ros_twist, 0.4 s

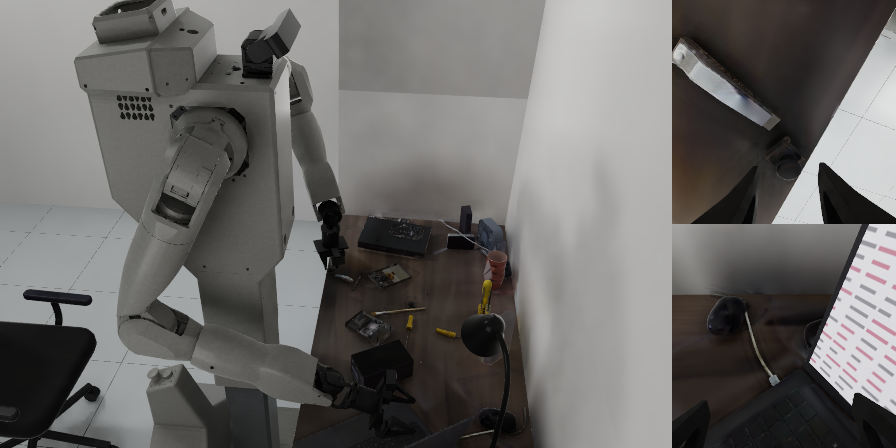R 452 -246 115, 94 -1 -35, -1 -100 0, 89. L 193 416 27, 0 1 -100, -94 -35 0, 36. Base. Camera 375 -1240 1334, -8 82 -56, 100 10 0

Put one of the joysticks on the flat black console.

right_twist: {linear: {x: 0.000, y: 0.000, z: 0.000}, angular: {x: 0.00, y: 0.00, z: 0.00}}
right_gripper: {position: 0.089}
left_twist: {linear: {x: -0.001, y: -0.001, z: -0.012}, angular: {x: 0.00, y: 0.00, z: 0.01}}
left_gripper: {position: 0.037}
cmd_vel: {linear: {x: 0.000, y: 0.000}, angular: {z: 0.000}}
